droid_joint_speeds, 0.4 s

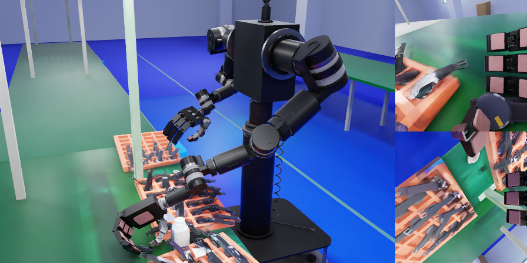R joints 84 -61 -114 -99 -28 -22 20, 325 -243 163, 14 75 -64, 99 -8 12, 80, tips -30 90 162, -5 172 196, -9 197 172, -7 217 144. L joints 35 86 133 20 106 9 102, 704 441 29, 4 -2 -100, -95 -30 -3, 45, tips -23 -98 158, -30 -143 158, -36 -165 135, -35 -182 107. Camera 940 1680 945, -32 -88 -34, -94 34 0

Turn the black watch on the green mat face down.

[0.00, 0.00, 0.00, 0.00, 0.00, 0.00, 0.00, 0.31, 0.000, 0.000, 0.000, 0.000, 0.000, 0.000, 0.000, 0.000, 0.000, 0.000, 0.000, 0.000, -0.03, 0.01, 0.15, -0.06, -0.19, -0.05, 0.08, 0.76, 0.003, -0.002, -0.005, -0.006, 0.034, -0.028, -0.010, 0.042, -0.032, -0.008, 0.041, -0.029]
